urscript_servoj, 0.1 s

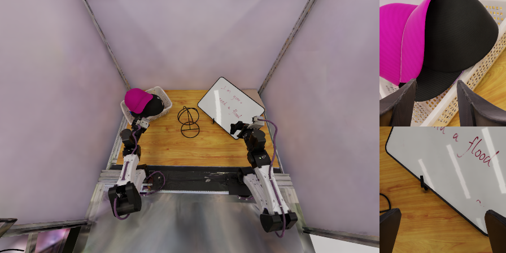R joints 8 29 32 -15 3 18, 263 -271 228, 97 8 -22, 1 -96 -29, 85. L joints 14 44 17 27 24 32, 318 329 213, 98 -18 0, -15 -84 -53, 38. Camera -175 4 953, 51 3 -86, 2 -100 -2
servoj([0.1440, 0.5147, 0.5504, -0.2592, 0.0535, 0.3181]) # right
rq_move(0) # right
servoj([0.2394, 0.7737, 0.3014, 0.4715, 0.4206, 0.5600]) # left
rq_move(141) # left

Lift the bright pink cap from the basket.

servoj([0.3170, 1.0106, 0.2388, 0.9747, 0.6092, 0.7327]) # left
rq_move(142) # left
